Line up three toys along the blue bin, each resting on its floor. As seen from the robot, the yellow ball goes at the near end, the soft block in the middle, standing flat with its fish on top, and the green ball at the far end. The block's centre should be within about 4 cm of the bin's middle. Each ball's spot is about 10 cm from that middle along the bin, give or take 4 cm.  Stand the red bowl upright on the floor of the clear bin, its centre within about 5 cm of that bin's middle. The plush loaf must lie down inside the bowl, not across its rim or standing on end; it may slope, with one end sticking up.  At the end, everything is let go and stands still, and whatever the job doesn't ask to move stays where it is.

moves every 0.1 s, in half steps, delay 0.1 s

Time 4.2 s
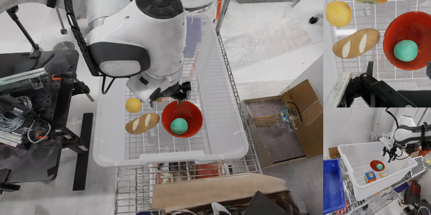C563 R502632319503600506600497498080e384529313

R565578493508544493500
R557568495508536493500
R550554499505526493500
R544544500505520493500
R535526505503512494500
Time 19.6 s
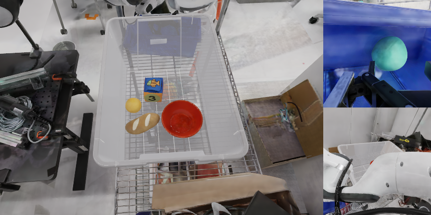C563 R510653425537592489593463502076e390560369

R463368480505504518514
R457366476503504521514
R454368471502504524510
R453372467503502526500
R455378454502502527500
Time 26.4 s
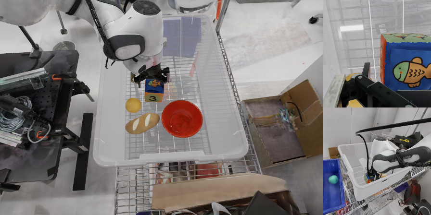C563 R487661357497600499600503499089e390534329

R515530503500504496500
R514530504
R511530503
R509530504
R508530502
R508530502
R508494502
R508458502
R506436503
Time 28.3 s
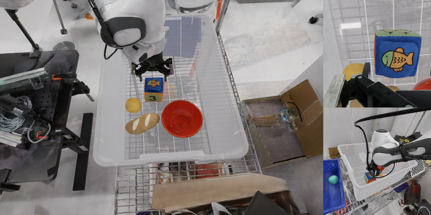C563 R489651357498600497600502499089e388529329

R501510502504504500500
R503506501503504498500
R505504501505504497500
R505502501505504497500
R505502501505504497500
R503504501503504498500
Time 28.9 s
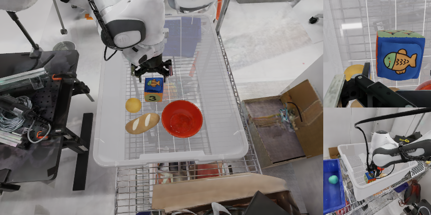C563 R489652357498600497600502499089e388530329

R501504502
R499502505
R499500505
R499500503
R499498503
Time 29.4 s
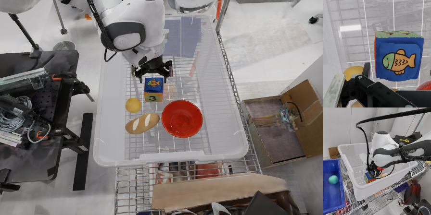C563 R490652357499600498600501497089e389531329

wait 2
R501518502
R503538501500498500500
R503556501
R503568498
R507564496
R510556494
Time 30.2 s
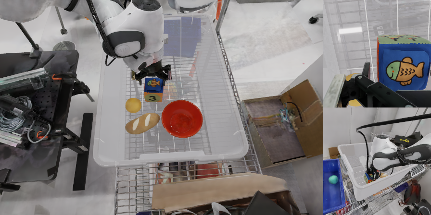C563 R488659358498600501600502497089e390533328

R515536494495496499500
R518518495494496497500
R519506494494496497500
R519502494494496497500
R518502492494496497500
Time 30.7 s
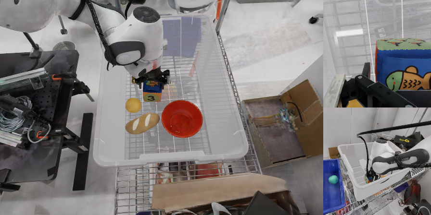C563 R488665358497600502600503496089e391537328

R517504493494494497500
R513504495495496499500
R509504495
R505504497
hold
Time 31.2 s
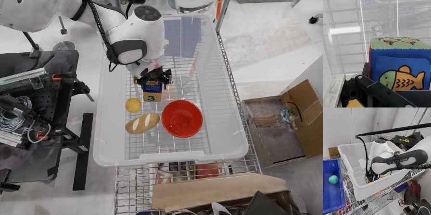C563 R490665358499600500600501498089e392538329

R498500497
R496498498
R495496499
R495496499
R496498500
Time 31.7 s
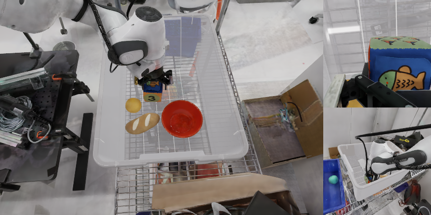C563 R490666357499600499600501498089e392538329

R496498500
R497498502
R497496502
R498496501
R498496501
R498496501
R498496501
R498496501
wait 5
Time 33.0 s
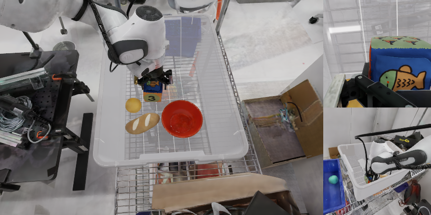C563 R490665357498600499600502498089e392538329

hold
R497502499500500500460
R497502499500500500460
R497502499500500500460
R497502499500500500460
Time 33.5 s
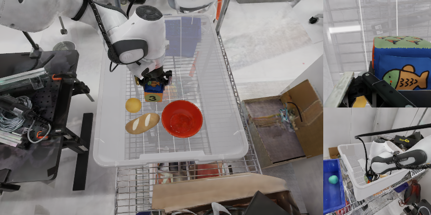C563 R490665357499600499600501498070e392538329

R497504499500500500460
R497504499500500500460
R497502499500500500460
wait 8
R500478500
R500454500
R501418502
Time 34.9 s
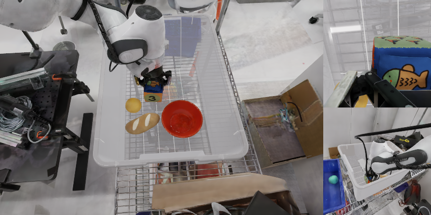C563 R490665357498600499600502498070e391537329

R500386504
R497352518
R494332529504500500490
R492320546
R490320554506500499490
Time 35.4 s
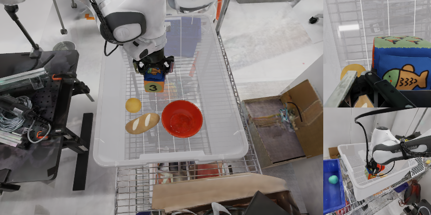C563 R492640360501600498600499498070e385526330

R489324566506500499490
R492330574506500499490
R495340588506502499490
R501344598508502498490
R507360621509504495490
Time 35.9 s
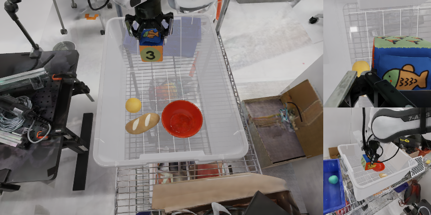C563 R490609373504600500600496499070e377514334

R510372637509506495490
R509402656508508493490
R510428670508508493490
R514468677509508492490
R519502678508508491490
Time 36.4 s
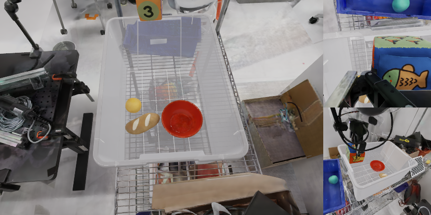C563 R488590402510599503600490498070e376513344

R526550654506508490490
R533586633506508490490
R539608600506506487490
R540616574506506487490
R537608548505504488490
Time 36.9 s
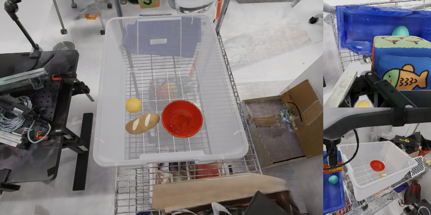C563 R487602424514599504599486497070e379519353

R531596533501504490490
R525576523500504493490
R521562520500504493490
R522534518502504492490
R521516516502504492490
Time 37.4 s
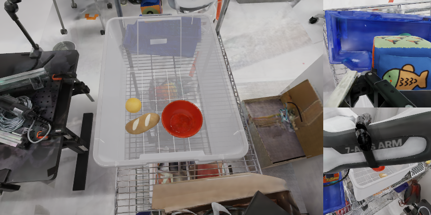C563 R489621428516599504599484497070e384527356

R520502514503504494490
R519496512501504495490
R519496512501502495490
R519496512501502495490
R518498511501502495490
R514498508
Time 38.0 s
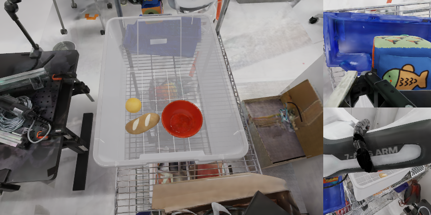C563 R490621429518598504598482496070e384528356

R510500506
R507502505
R505504501
R503504501
hold
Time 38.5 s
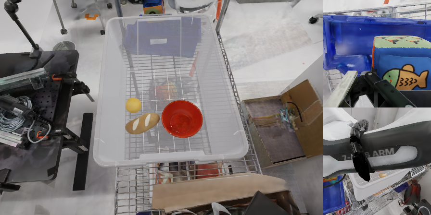C563 R491621429519598505598481495070e384529357

hold
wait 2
R497524499
R497550499497500499490
R496582500495500499490
R494606501493498500490
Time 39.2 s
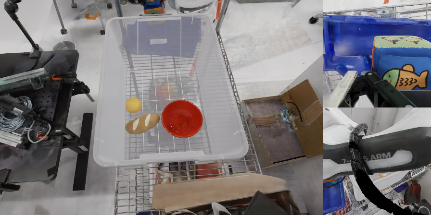C563 R492626429520598504598480496070e385531358

R492616502493498500490
R494616501493500500490
R498608501495500499490
R504600502495500499490
R506588503
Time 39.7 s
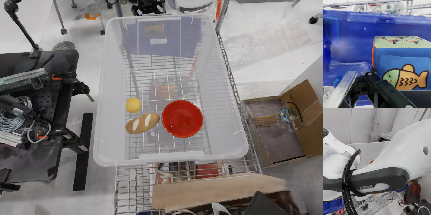C563 R489648429520598499598480498070e388540362

R509580504
R514568504
R517558502
R531538498
R543522498
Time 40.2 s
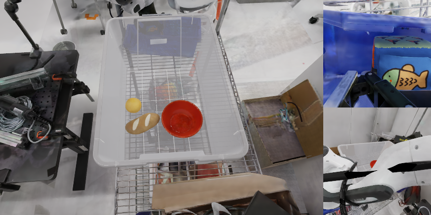C563 R490661430520598498598480498070e390550365

R554510497
R555504496
R550504494
R542504497
R525506499499498505490
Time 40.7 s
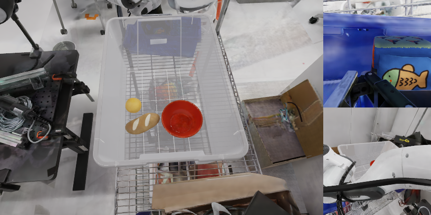C563 R500662429523597497597477497070e391559366

R512506500500498507490
R501506502501498509490
R497502499501498509490
R495500499502498508490
R493500500502496508490
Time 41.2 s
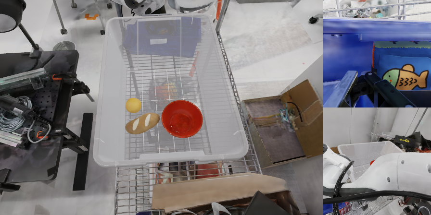C563 R503663429523597497597477497070e391565368

R493500500501498506490
R495500499
R496502500
R497502502
hold
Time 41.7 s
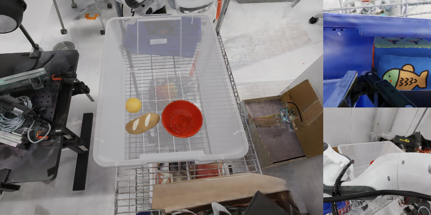C563 R502663429520598497598480498070e391565368

hold
hold
hold
hold
R499498498500500500520
R499498498500500500520
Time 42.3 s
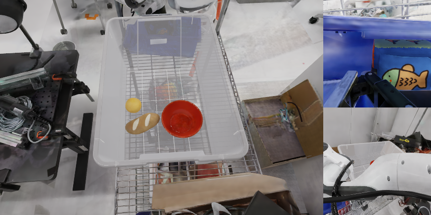C563 R502663429520598497598480498070e391566368

R499498498500500500520
R499498498500500500512
R501498497
R501498497
R501498497
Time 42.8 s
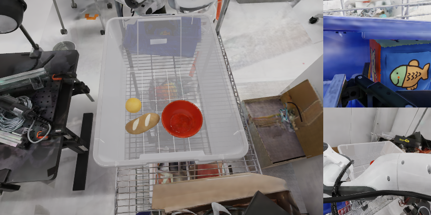C563 R502663429520598497598480498089e391565368

R501500497
R501500497
R499498498
R500500500
R500500500
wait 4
R500478500
R500456500
R498426497
R493402492499498503500
R484384484497494506500
R474374475496490509500
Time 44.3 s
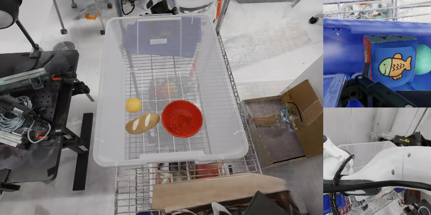C563 R504650430521598499598479498089e391558367

R464362465496484514495
R456356459495480519495
R449354446492474523500
R445356440492468526500
R443374429493462525500
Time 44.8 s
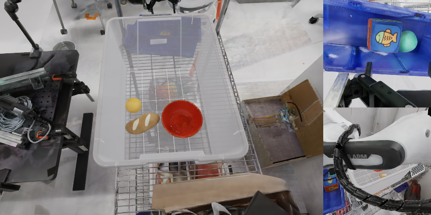C563 R500625424513599498599487510084e390544362

R444392419494458526500
R442420390495448528500
R439438369496440530500
R436470348497432532500
R433494335500428532500
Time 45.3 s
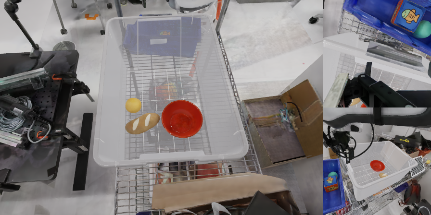C563 R492604403496600497589505545084e387531350

R429528336503426533500
R427554341506424534500
R429578352506424534500
R429592361508426534500
R434602372510430533500
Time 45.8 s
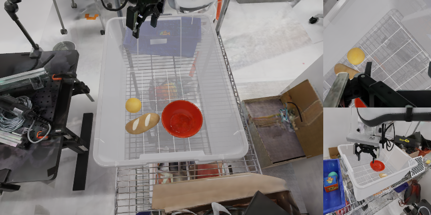C563 R481613373477597493554519582084e386526334

R439610378513432531500
R452614392513438527500
R458616399511444524500
R468610417509454520500
R475604429507462517500
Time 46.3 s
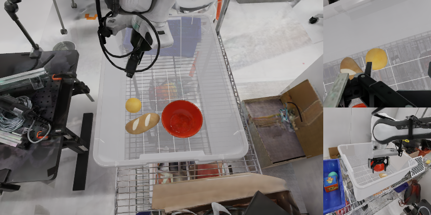C563 R472631354463592491519517597084e388530325

R483594443507470512500
R487586450503476510500
R495572459501482506500
R501562465499488503500
R509544476499492498500
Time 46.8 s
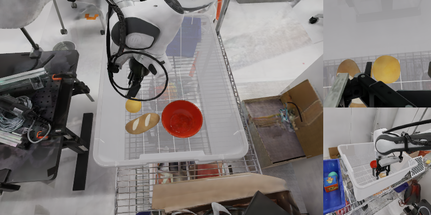C563 R466647345455589489499512599084e390537320

R515528482498496497500
R519518485497498495500
R520514486496498493500
R520514486496498493500
R520514486496500493500
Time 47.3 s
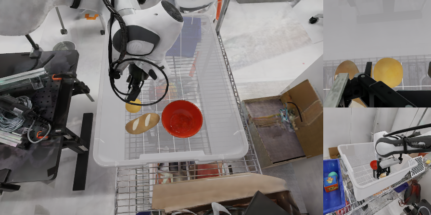C563 R465649344454588489498511599084e391539320

R516514488495500496500
R509512492
R508508498
R505504501
R505500504
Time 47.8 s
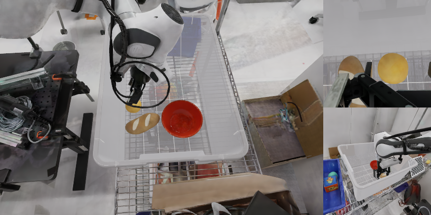C563 R467651342456589488498513599084e391540320

R502498503
hold
hold
R496498498
R496498498
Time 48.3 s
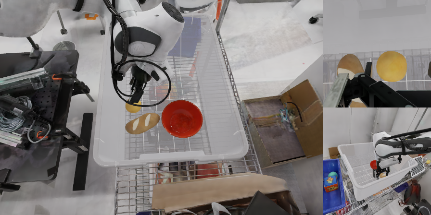C563 R468651342457589487498513599084e392541320

R497498499
hold
R496498500
R496498500
R496498500
R496498500
R496498500
R496498500
R496498500
R495522496501498502500
R494544490504496502500
R495570487504496502500
R498590485504494500500
R506592487505494497500
R511586491505494497500
R515568494505494497500
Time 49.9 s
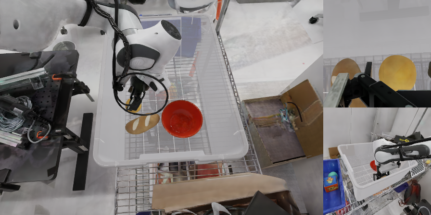C563 R465664340454588487497514599084e393546319

R519554496504494495500
R522536499504494495500
R522522501504494495500
R522512501503494494460
R522508501503494494460
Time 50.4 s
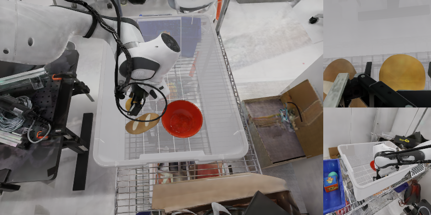C563 R465670339454588488498513599080e394551319

R519508501503494494460
R519508501504494495460
R514508501502494496460
R510508501501496497460
R505508501502498499460
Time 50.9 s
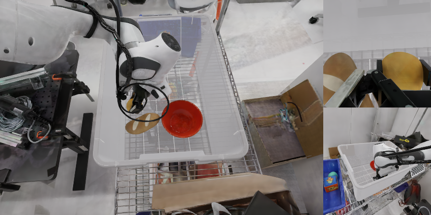C563 R467670339456589487496512599056e395551319

R503506501500498500460
R502504499
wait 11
R498494501
R498486501
R497476502
R498468504
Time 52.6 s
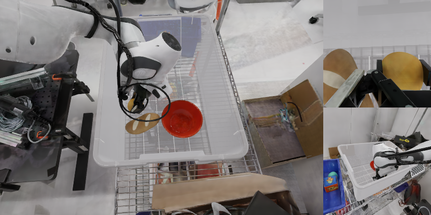C563 R468670339456589487495512599056e395551320

R495460503
R491452505
R489446504
R486442503
R484438504
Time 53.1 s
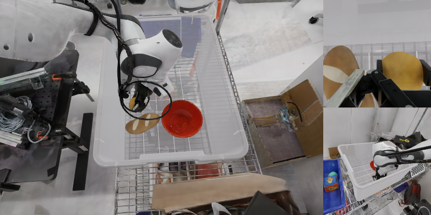C563 R470668340458590487495512599056e395550320

R482434505
R489426509500502504490
R495418512500504504490
R507400524499510505490
R514386533498514504490
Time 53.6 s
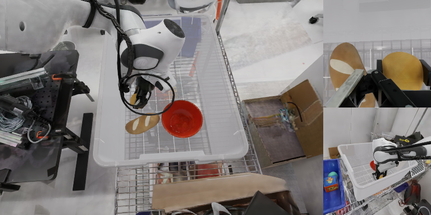C563 R472660341459590487495512599056e394547322

R520366555497524502490
R521352573493532500490
R512340593491542496490
R504334604490550494490
R492334611488556495490
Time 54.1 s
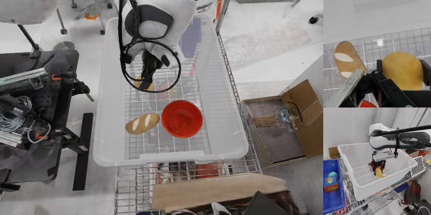C563 R479640351462592489509515598056e394543328

R483336611487560494490
R474344616487564494490
R467352620488568495490
R461360626486572496490
R459370630486574496490
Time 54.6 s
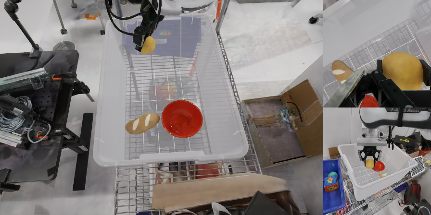C563 R481612376468595497549519585056e390534338

R458388639487578498490
R456406648487582498490
R457444654487588501490
R461476656487590501490
R468522641488588502490
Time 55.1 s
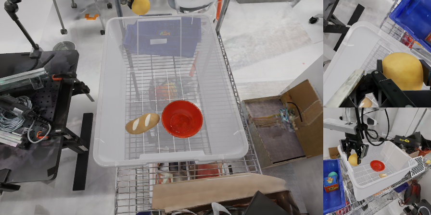C563 R477599405474596504584521550056e387530349

R477558624490584503490
R481584592493572504490
R481600568496564505490
R481594543496552505490
R478582531499544505490
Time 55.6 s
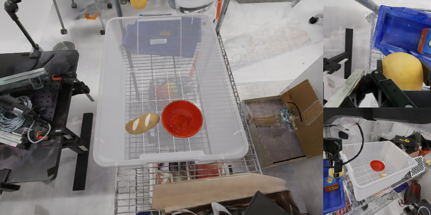C563 R475615425478597508597521511056e388534356

R475562521499536505490
R475548517499530505490
R475524509500522504490
R476504507500516504490
R477492504501512506490
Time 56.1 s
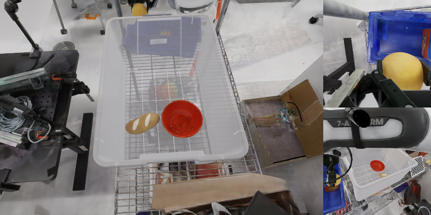C563 R475626427480598509598520498056e389537357

R478486501501510506490
R479486500501510506490
R478486501503510505490
R480486498500508504490
R485488495
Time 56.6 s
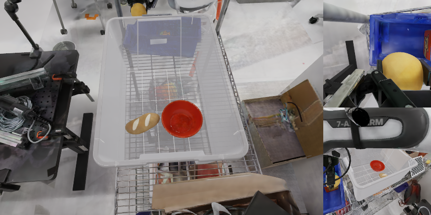C563 R473626428479597511597522494056e388536357

R489490493
R494494494
R497500495
hold
hold
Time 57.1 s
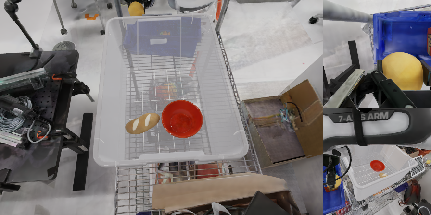C563 R472624427478597510597523493056e388534356

R502502503
R503500505
R503500505
R503500505
R502500503
R502500503
R502500503
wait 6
R500526507502504499490
R499552514501510497490
